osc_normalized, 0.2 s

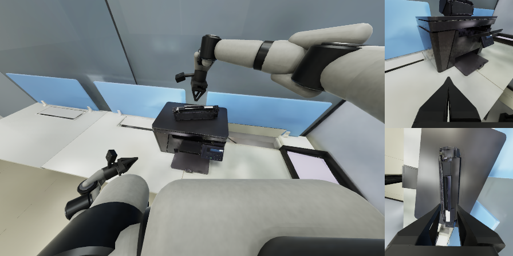R 566 41 381, -1 15 -99, 100 7 0, 33. L 336 352 157, 69 -67 -26, -69 -72 0, 0. Base. Camera 61 60 667, 70 0 -71, 0 -100 0

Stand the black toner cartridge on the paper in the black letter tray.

[0.025, 0.005, -0.035, 0.006, -0.028, -0.008, 0.24, 0.000, 0.000, 0.000, 0.000, 0.000, 0.000, 1.00, 0.000, 0.000, 0.000]
